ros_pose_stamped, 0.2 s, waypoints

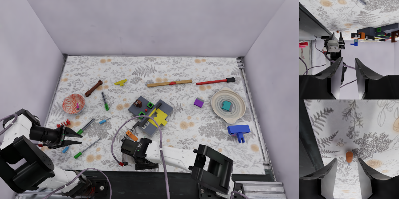R 125 -6 21, -1 -2 -100, 100 9 -2, 36. L 187 332 131, 1 -64 -77, 100 2 0, 23. Camera -5 10 909, 46 2 -89, 2 -100 0
right_pose: {position: {x: 0.1248, y: -0.0060, z: 0.0211}, orientation: {x: 0.673, y: 0.740, z: -0.013, w: 0.003}}
right_gripper: {position: 0.0361}
left_pose: {position: {x: 0.1873, y: 0.3321, z: 0.1309}, orientation: {x: 0.658, y: 0.672, z: -0.240, w: 0.242}}
left_gripper: {position: 0.0225}

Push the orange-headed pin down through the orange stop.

right_pose: {position: {x: 0.1265, y: -0.0046, z: 0.0190}, orientation: {x: 0.685, y: 0.728, z: -0.003, w: 0.002}}
right_gripper: {position: 0.0353}
left_pose: {position: {x: 0.1868, y: 0.3330, z: 0.1316}, orientation: {x: 0.660, y: 0.669, z: -0.242, w: 0.242}}
left_gripper: {position: 0.0234}
